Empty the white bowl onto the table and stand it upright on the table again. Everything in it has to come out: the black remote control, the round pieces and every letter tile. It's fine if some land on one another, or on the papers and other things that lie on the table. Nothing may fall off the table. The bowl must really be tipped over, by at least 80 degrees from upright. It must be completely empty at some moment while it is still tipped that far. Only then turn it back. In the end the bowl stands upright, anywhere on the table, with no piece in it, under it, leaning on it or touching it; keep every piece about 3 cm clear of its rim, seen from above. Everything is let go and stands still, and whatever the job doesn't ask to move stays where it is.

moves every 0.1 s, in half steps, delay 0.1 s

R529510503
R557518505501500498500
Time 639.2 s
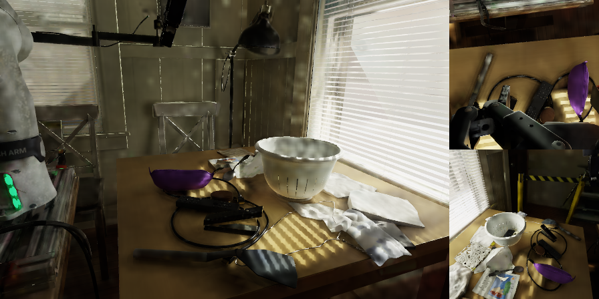C516 R470493416469595502477490597084e379407389

R583526508504500498500
R575522506
R583522508
R592522510507498498500
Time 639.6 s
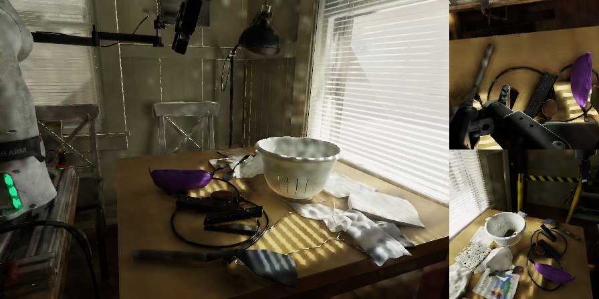C516 R480497416470595502478491597084e387406392

R602524513508498496500
R581518511507498498500
R584520511508498499500
R590520513510498498500
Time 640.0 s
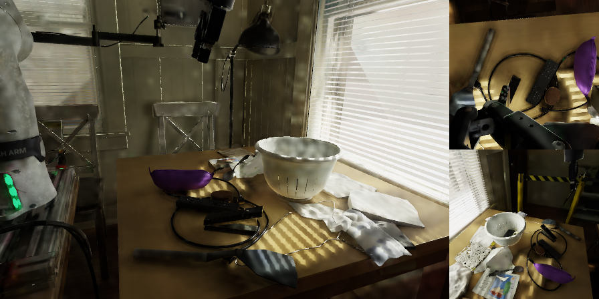C516 R491501417472596504477489597084e397406394

R601524514511498496500
R582518512508498496500
R585522512507498498500
R590524513510498498500
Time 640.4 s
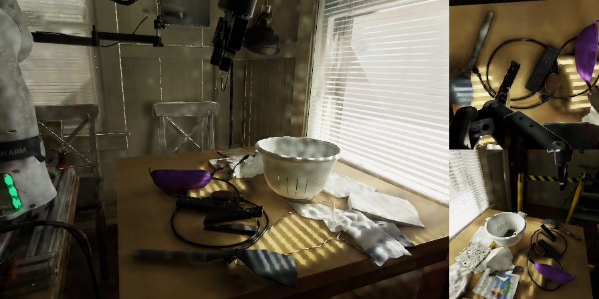C516 R501505419473596506477487596084e407407397

R601526514511498496500
R582520509510498498500
R586524508508498496500
R592526510509498495500
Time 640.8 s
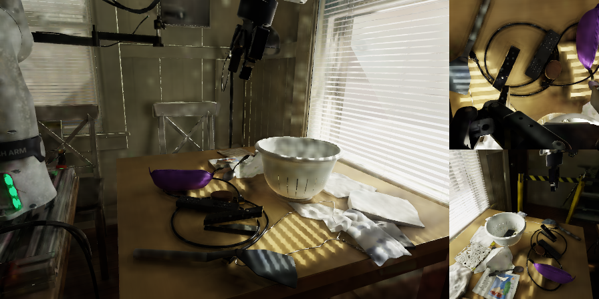C516 R511509420474596508476485596084e415409399

R602528513511498493500
R584522511509500495500
R587524510509498495500
R591528511509498495500
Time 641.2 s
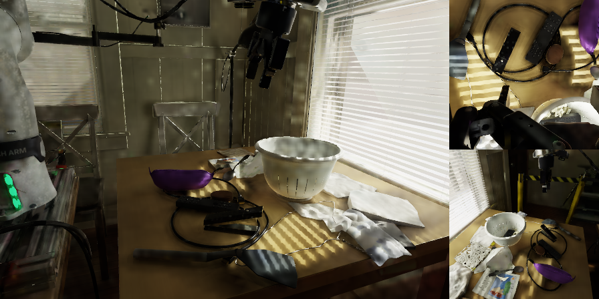C516 R523513421477597512476483596084e425413402

R601530512512498494500
R583524508509498495500
R588528509511498493500
R591532511511498493500
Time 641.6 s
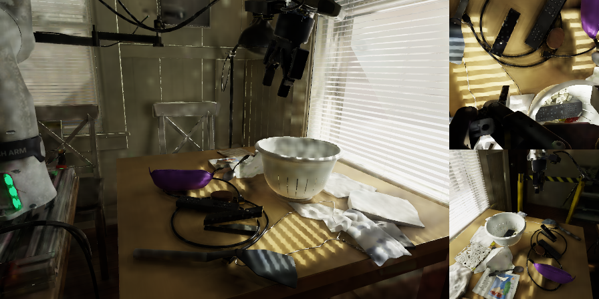C516 R532517422479597515476480595084e433417403

R601534514512498492500
R582526512511498493500
R585532512511498493500
R590534516512496492500
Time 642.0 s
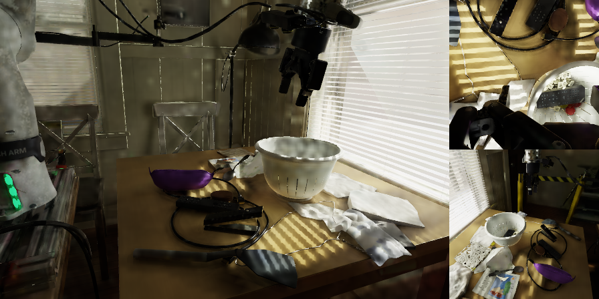C516 R544523424482597519475477594084e442423405

R599538518513496490500
R583530515512498492500
R583538515512498492500
R587542519515498491500
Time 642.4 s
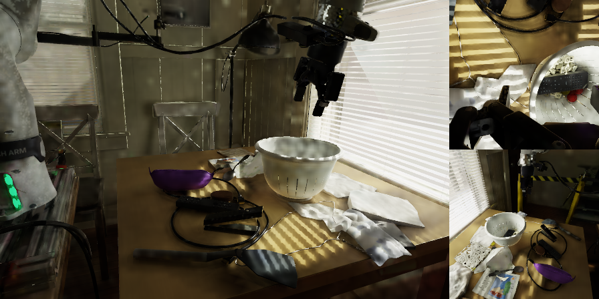C516 R554528425485596523475474593084e450430405

R591544521515496491500
R577538518512496492500
R566540517511498493500
R553536520509498492500
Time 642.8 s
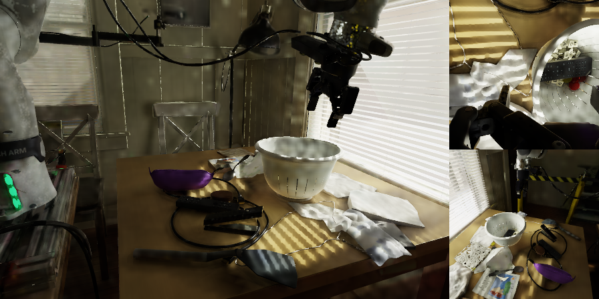C516 R562535427487596527474471592084e456436405

R546532519508498493500
R540528517508498493500
R536522516507498495500
R531518512507498495500
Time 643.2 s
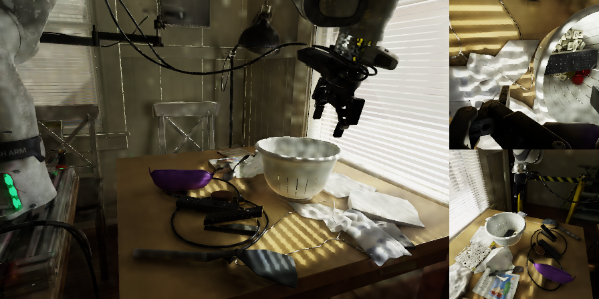C516 R565540429488595528473470592084e459440405

R530516511507498495500
R527514511507498495500
R527514511507498495500
R527512511507498495500
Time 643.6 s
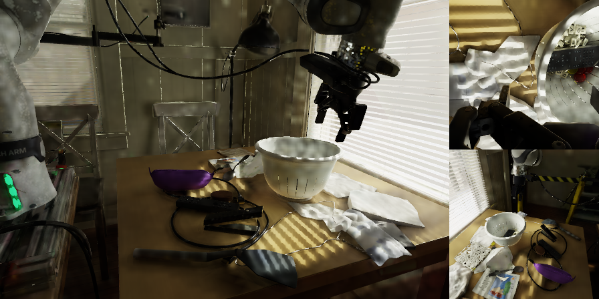C516 R567542430489595528473470591084e461443406

R524508509507498495500
R519504508507498495500
R518500507505498497500
R516498505505498497500
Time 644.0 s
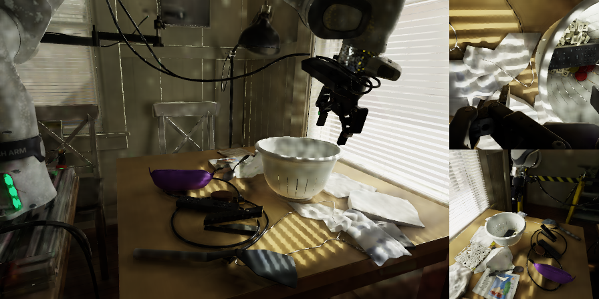C516 R568544430489595529473469591084e462444406

R513496506505498497500
R513498506505498497500
R510498503
R509500502
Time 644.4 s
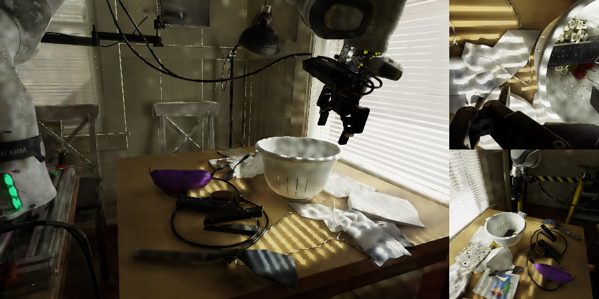C516 R570543431490595530472468590084e462445405

R504500501
hold
hold
hold
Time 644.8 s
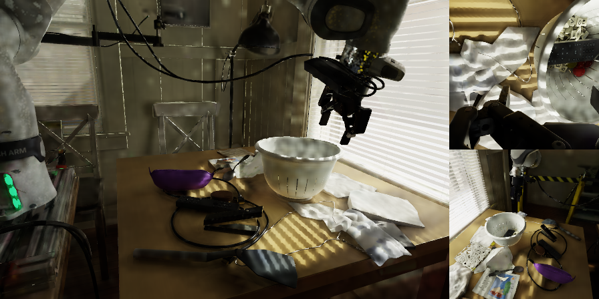C516 R570543431491595531471468590084e463446405

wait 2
R495528509
R493558518
R491578524
R486594527499500502486
R483596527499500502486
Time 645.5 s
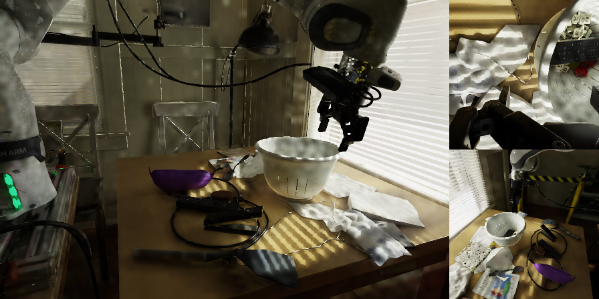C516 R570552434491594531471467590081e464449406

R482588526499500502489
R485560519
R485548516498500499480
R487538513498500499480
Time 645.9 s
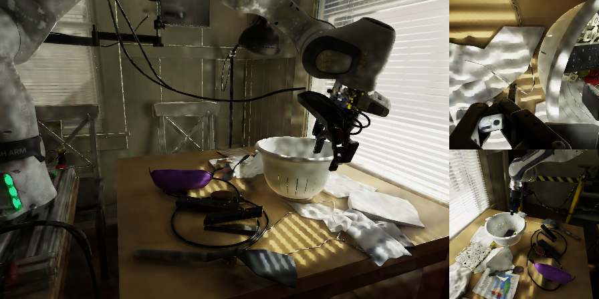C516 R569564437490594531472467590067e467454408

R487534513498500499484
R486532512500498500493
R485530509
R487526507
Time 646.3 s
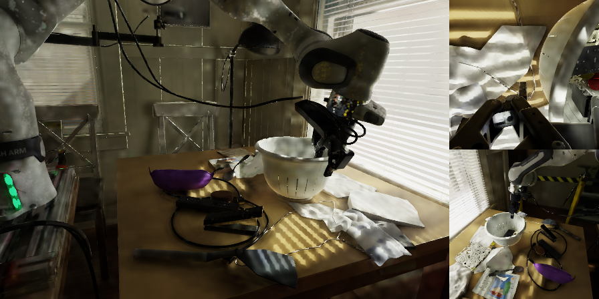C516 R569569439491594532471467590050e467456408

R488522506
R489520507
R489520507
R489518507
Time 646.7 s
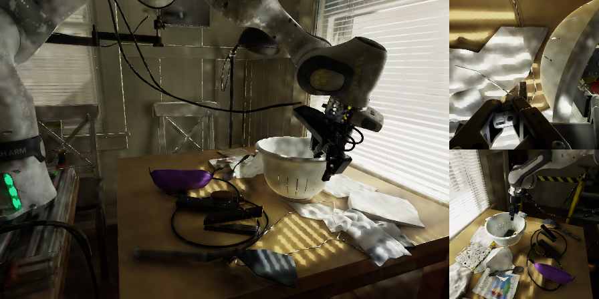C516 R568572440491594532471467590050e468457409

R491512505497500500460
R490508502497500500460
R490504502497500500460
R492502501497500500463
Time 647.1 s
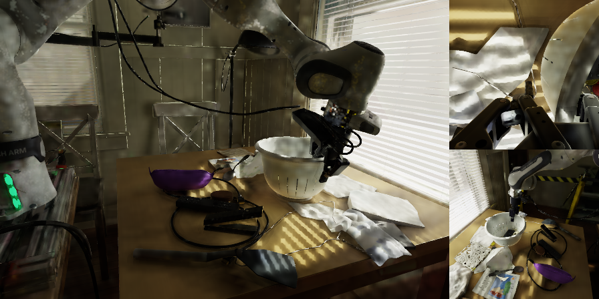C516 R568573440491594532471467590029e468458409

R492502501497500500471
R492502501497500500481
R491502498497500500489
R491502495497502500489
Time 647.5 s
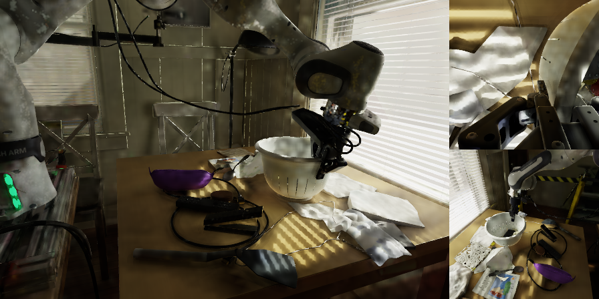C516 R568573441491594532471467590011e468458409

R491502495497502500489
R491502495
R493502497
R493502497
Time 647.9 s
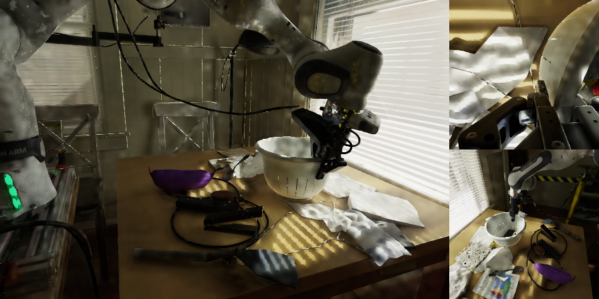C516 R568573441491595531471467590011e468457410

R494502498
R494502498
R495502496
R495502496
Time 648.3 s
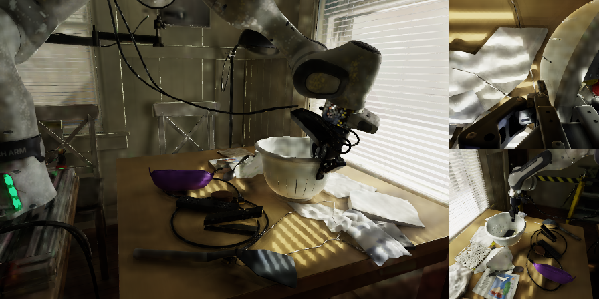C516 R567573441492595530471469591011e467455411

R497502497
R497502497
R497502497
R497502497
R497502497
R498474496493498499490
R499446494484496497490
R501418493477496494490
R503394493473494492490
R503380493473496492490
R505374491473496492490
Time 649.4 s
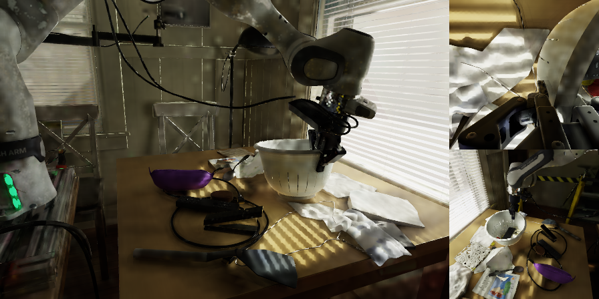C516 R568563439495599516467483593011e463450414

R503398497485498496490
R502422501494500498490
R500446503
R502460501
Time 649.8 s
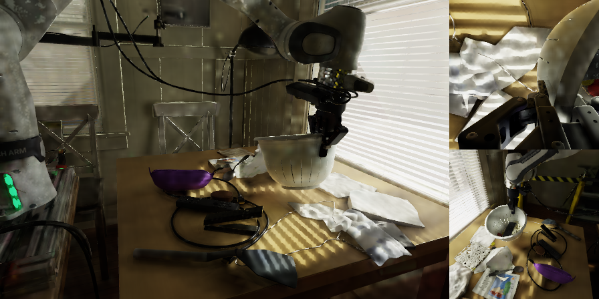C516 R567556439497599511467489594011e461446416

R503464503
R505462507
R507462508
R507468508
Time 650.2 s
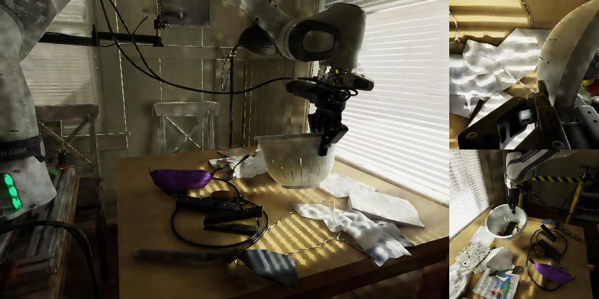C516 R567554439497599510467489594011e460445416

R505482507
R506496505
R505506504
R506510502
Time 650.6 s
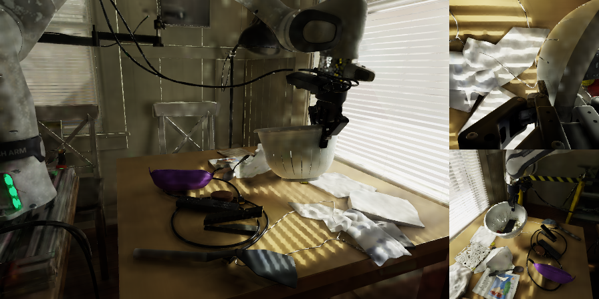C516 R567551439497599511467488594011e459443416

R507510501
R510494498487494494490
R514476496470490489490
R517464498460486483490
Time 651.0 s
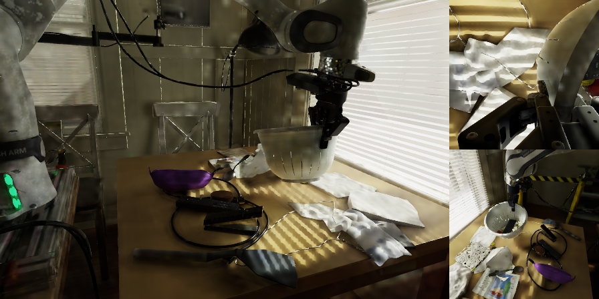C516 R568550438498600504464496593011e458443418

R516454503455484479490
R513454506455480477490
R512454502456478475490
R510458498457478473490
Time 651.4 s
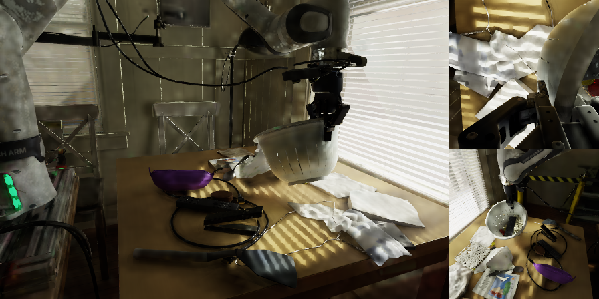C516 R570545439507598484457518589011e456443423

R505462494458476472490
R496466492458476472490
R491468492460474470490
R487470494461474469490
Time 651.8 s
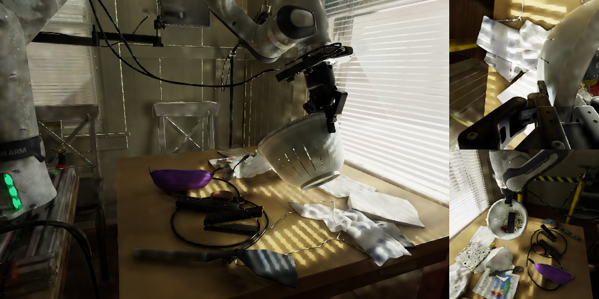C516 R572541439522591464452542577011e451441431

R483470496461474469490
R477470497464474468490
R473472499464474468490
R470472502465476467490
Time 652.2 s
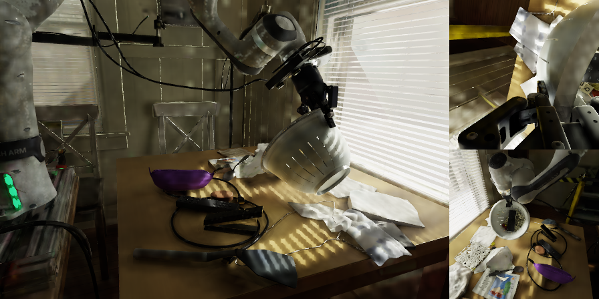C516 R572538440542574447454567558011e443439439

R468474502465476467490
R466474504467478468490
R467476507467478468490
R469478506468480469490
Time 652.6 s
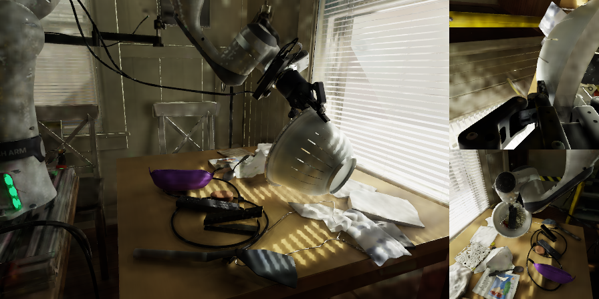C516 R568535441558555440463583541011e435439446

R473480509470482471490
R476482511473484473490
R478482511474488474490
R481480508476490478490
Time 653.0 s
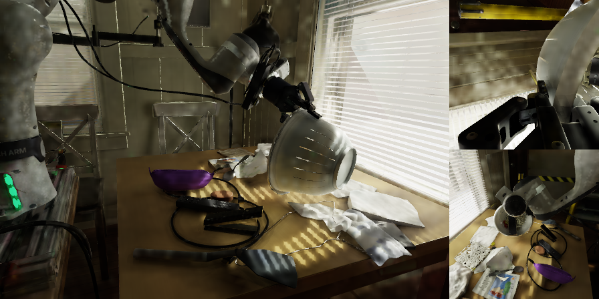C516 R564534443568539438473592528011e429441453

R482476506476494478490
R478474508477496481490
R473472512477496481490
R468472518475496480490
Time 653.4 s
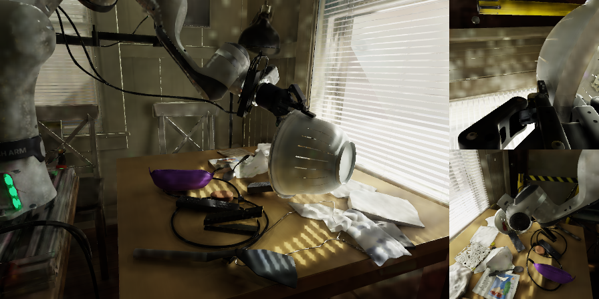C516 R561533446571528436481596520011e424445459

R464472520476498478490
R464474520476498478490
R464474520476498478490
R468470518475498480490
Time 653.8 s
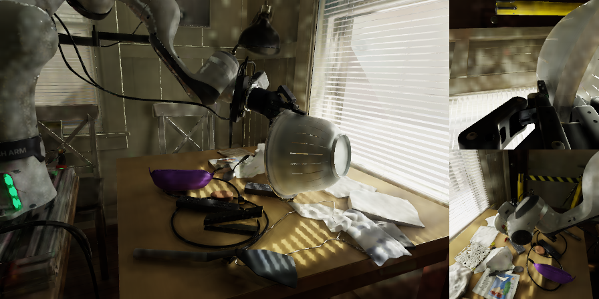C516 R555533451573516434490599512011e419449463

R472466516475498480490
R475460516476496478490
R478456518475496477490
R478450518473496476490
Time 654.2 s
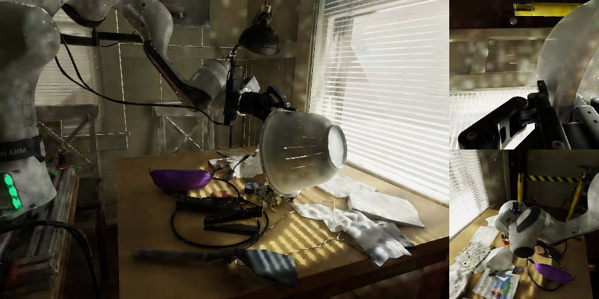C516 R551530453574504433498600504011e415453467

R475446521472498475490
R474446526470498473490
R472448529470498473490
R481460521476496478490
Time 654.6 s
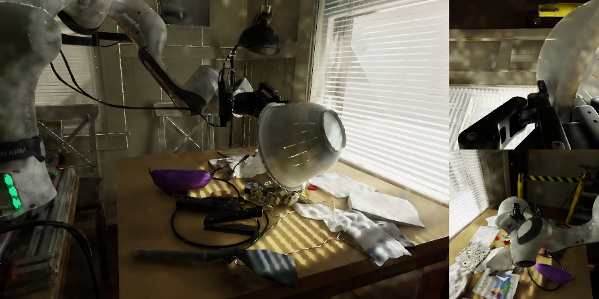C516 R546524457573487433511599492011e410458470

R491470511483496486490
R500478503488498493490
R505478497491498495490
R507480495493500497490
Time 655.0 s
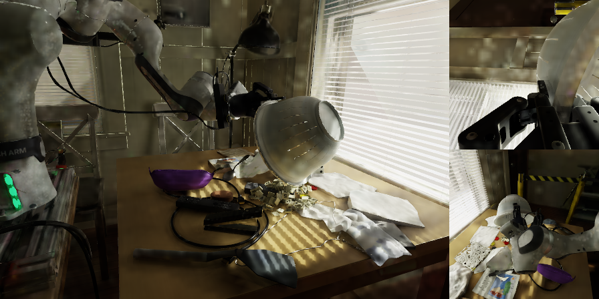C516 R545523459573482434515598489011e408461472

R504482495493500499490
R503486497493500499490
R498492499
R497498500
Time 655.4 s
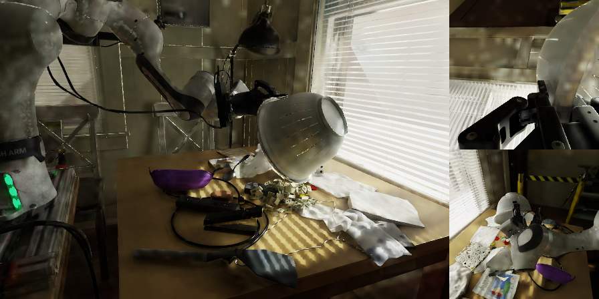C516 R546521458573479435517598487011e408461472

R496500499
R496500499
R498500496
R498500496
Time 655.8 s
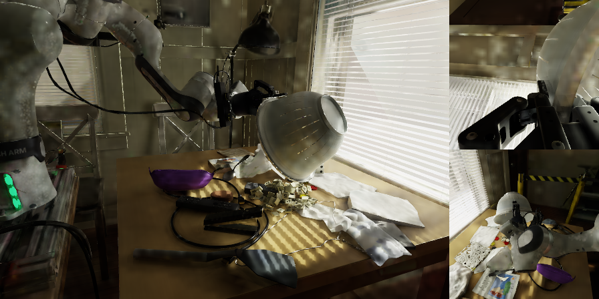C516 R546521459573478436517598486011e407462473

R499502494
R498502496
R497502497
hold
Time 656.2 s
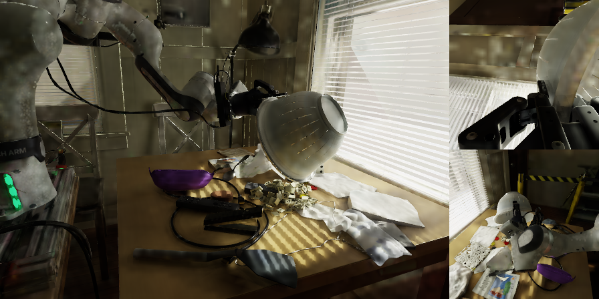C516 R546521458573478435516598485011e407461472

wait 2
R493486502513500513490
R489472504524500524490
R481464508534500535490
R473460509540500542490
R463470511544500548490
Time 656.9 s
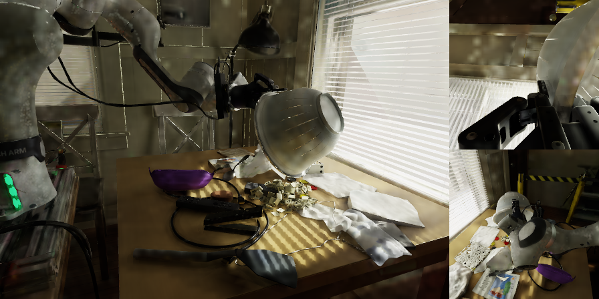C516 R545515460575491434507600494011e406451468

R456482513545500549490
R447498519545500549490
R444506525545500549490
R438516532544498548490
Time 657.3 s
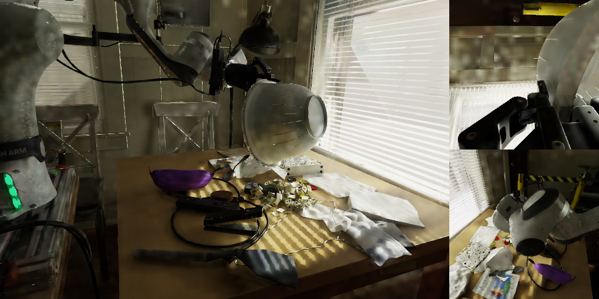C516 R539512463573523435483597515011e405432455

R436524541544498548490
R433528546543498545490
R432532550543498545490
R432530553543496545490
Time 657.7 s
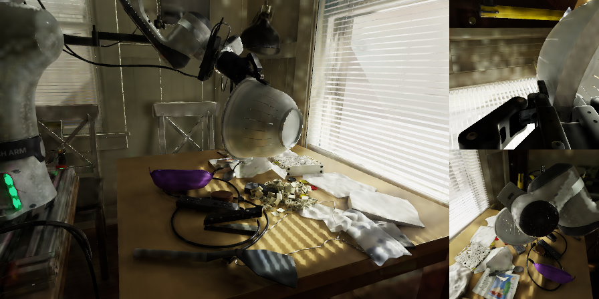C516 R529516468565549442463587532011e406423444

R432528556543496545490
R431524557545498543490
R428518561545498543490
R429516563543498542490
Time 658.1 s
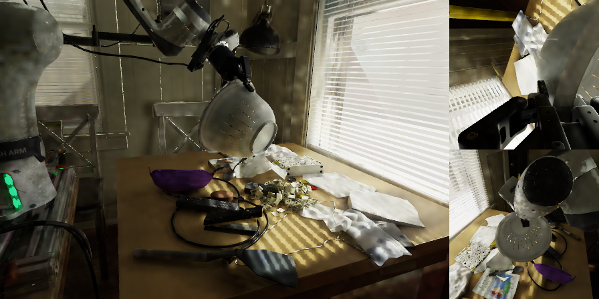C516 R518521476551572453445569547011e408417435

R428516565543498542490
R428518568544498541490
R427518569543498539490
R427518569543498539490
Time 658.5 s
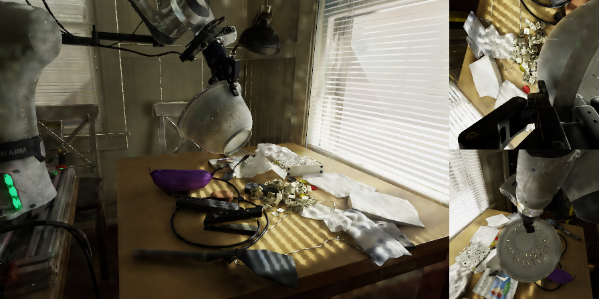C516 R508524483536587466434550556011e409415430

R427520569543498539490
R452512554533500526490
R453512552533500526490
R449516557533502529490
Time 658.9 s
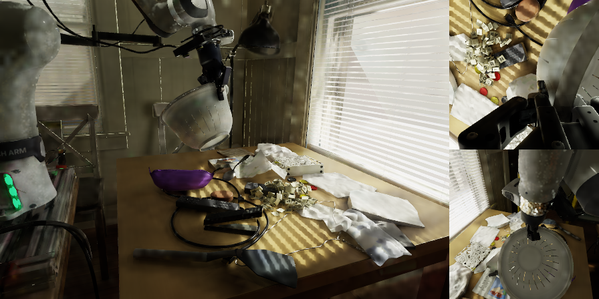C516 R497527490520596480427529562011e409413427

R461512548530502524490
R459516552531502525490
R452520557533502526490
R461516548528502523490
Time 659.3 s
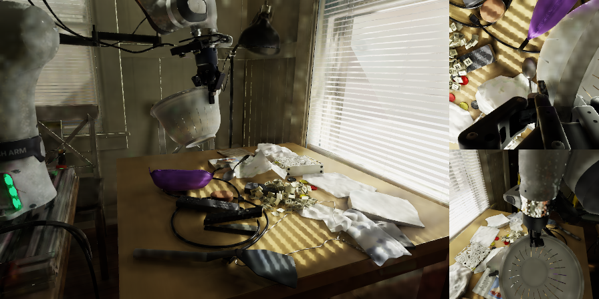C516 R487532498503600493423507564011e410413426

R467524545531502525490
R471534546534504528490
R468548549538504533490
R470560550538506536490
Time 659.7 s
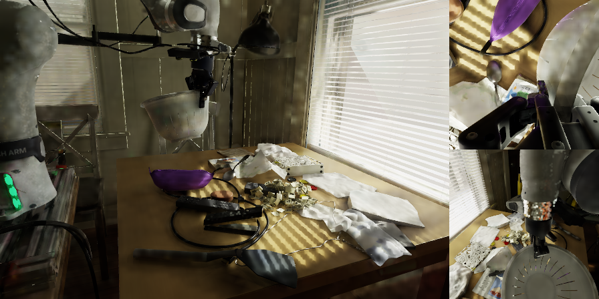C516 R480535502489599507423487563011e411414427

R474572551532506528490
R478582549524506522490
R480584548519504515490
R487592541514506508490
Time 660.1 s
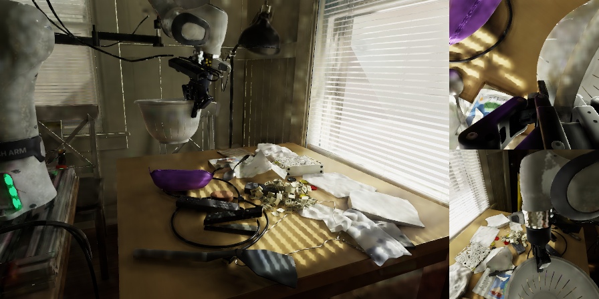C516 R472547508473594520427467560011e415418433

R498598534509506502490
R510596526506506499490
R515576520504506498490
R520566516504508498490
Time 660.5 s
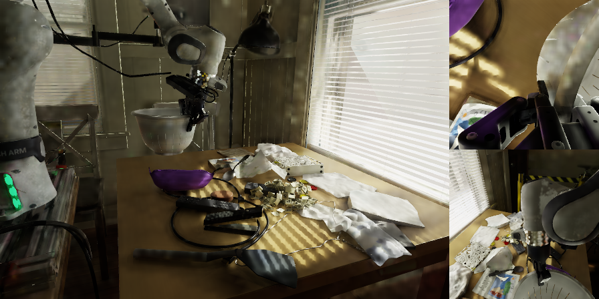C516 R469559510472594520427465559011e417422439

R525554517504508498490
R528548520504508498490
R528544520504508498490
R527540521506508499490
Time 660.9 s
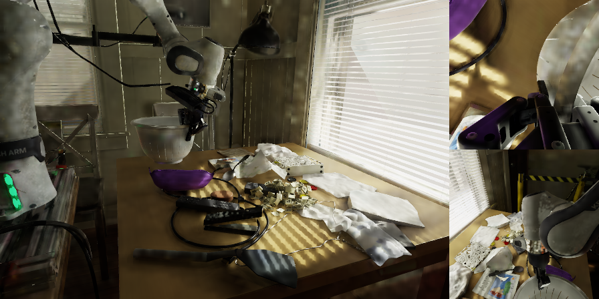C516 R469566510472594520427465559011e419425442

R527534521506508499490
R528530520506508499490
R528528520505508497490
R526528518505508497490
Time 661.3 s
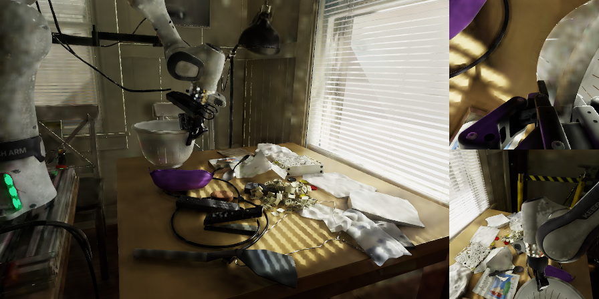C516 R469569510471594520427465559011e420427444

R523528519504508498490
R523524519504508498490
R525518517504508498490
R526512518504508498490
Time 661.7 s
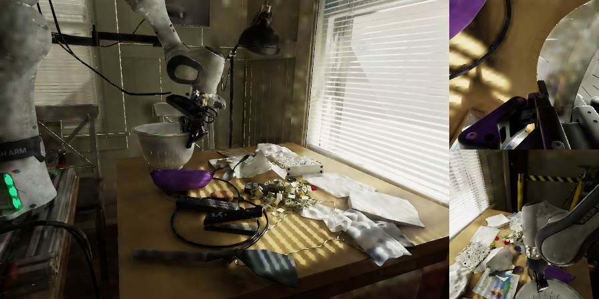C516 R469572510472594520427465559011e421428445

R525510517506508499490
R525508517506508499490
R523510516506508499490
R520510513504506498490
